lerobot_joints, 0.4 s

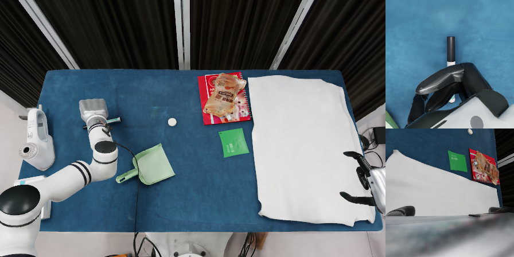R joints 5 -59 1 -90 -93 86 13, 329 -402 203, 39 63 -68, 85 4 53, 100, tips -30 73 137, -36 156 139, -42 82 97, -58 80 89, -63 82 58. L joints -61 -100 -30 -50 -13 52 89, 550 320 28, -1 0 -100, 97 24 -1, 40, tips 8 90 124, 23 122 145, 29 81 92, 42 78 76, 60 72 74. Camera 190 -3 854, 38 0 -93, 1 -100 0
{"right_j1.pos": 5.2, "right_j2.pos": -58.6, "right_j3.pos": 1.2, "right_j4.pos": -90.3, "right_j5.pos": -93.4, "right_j6.pos": 85.9, "right_j7.pos": 12.7, "right_grip.pos": 100, "right_thumb_x.pos": -29.6, "right_thumb_y.pos": 73.5, "right_thumb_z.pos": 137.0, "right_index_x.pos": -35.7, "right_index_y.pos": 156.1, "right_index_z.pos": 139.2, "right_middle_x.pos": -41.6, "right_middle_y.pos": 81.9, "right_middle_z.pos": 97.1, "right_ring_x.pos": -58.3, "right_ring_y.pos": 80.1, "right_ring_z.pos": 89.4, "right_little_x.pos": -62.8, "right_little_y.pos": 81.9, "right_little_z.pos": 57.7, "left_j1.pos": -61.1, "left_j2.pos": -99.5, "left_j3.pos": -30.1, "left_j4.pos": -50.2, "left_j5.pos": -12.6, "left_j6.pos": 52.2, "left_j7.pos": 88.8, "left_grip.pos": 41, "left_thumb_x.pos": 8.1, "left_thumb_y.pos": 89.7, "left_thumb_z.pos": 124.4, "left_index_x.pos": 23.2, "left_index_y.pos": 121.9, "left_index_z.pos": 145.4, "left_middle_x.pos": 28.9, "left_middle_y.pos": 81.5, "left_middle_z.pos": 92.0, "left_ring_x.pos": 41.6, "left_ring_y.pos": 77.5, "left_ring_z.pos": 75.9, "left_little_x.pos": 60.0, "left_little_y.pos": 72.0, "left_little_z.pos": 74.2}

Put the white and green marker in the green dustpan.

{"right_j1.pos": 5.2, "right_j2.pos": -58.6, "right_j3.pos": 1.2, "right_j4.pos": -90.3, "right_j5.pos": -93.4, "right_j6.pos": 85.9, "right_j7.pos": 12.7, "right_grip.pos": 100, "right_thumb_x.pos": -29.6, "right_thumb_y.pos": 73.5, "right_thumb_z.pos": 137.0, "right_index_x.pos": -35.7, "right_index_y.pos": 156.1, "right_index_z.pos": 139.2, "right_middle_x.pos": -41.6, "right_middle_y.pos": 81.9, "right_middle_z.pos": 97.1, "right_ring_x.pos": -58.3, "right_ring_y.pos": 80.1, "right_ring_z.pos": 89.4, "right_little_x.pos": -62.8, "right_little_y.pos": 81.9, "right_little_z.pos": 57.7, "left_j1.pos": -60.8, "left_j2.pos": -101.7, "left_j3.pos": -29.6, "left_j4.pos": -46.6, "left_j5.pos": -11.3, "left_j6.pos": 50.1, "left_j7.pos": 87.9, "left_grip.pos": 48, "left_thumb_x.pos": 8.0, "left_thumb_y.pos": 90.2, "left_thumb_z.pos": 123.7, "left_index_x.pos": 23.2, "left_index_y.pos": 121.6, "left_index_z.pos": 145.4, "left_middle_x.pos": 28.9, "left_middle_y.pos": 81.5, "left_middle_z.pos": 92.0, "left_ring_x.pos": 41.6, "left_ring_y.pos": 77.5, "left_ring_z.pos": 75.9, "left_little_x.pos": 60.0, "left_little_y.pos": 72.0, "left_little_z.pos": 74.2}
